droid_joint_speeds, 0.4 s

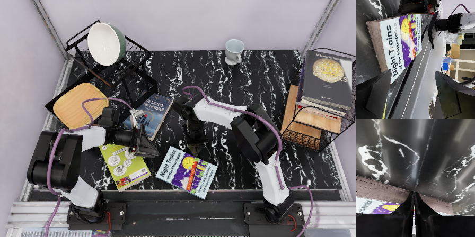R joints 43 123 87 -59 -6 36, 227 -40 19, -14 2 -99, 11 -99 -4, 0. L joints -10 91 35 -13 70 -9, 197 112 92, -2 -95 -32, -26 -31 92, 67. Camera -172 10 975, 50 1 -86, 1 -100 -1

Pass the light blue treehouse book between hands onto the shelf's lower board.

[0.00, 0.00, 0.00, 0.00, 0.00, 0.00, 1.00, 0.00, 0.00, 0.00, 0.00, 0.00, 0.00, 0.22]
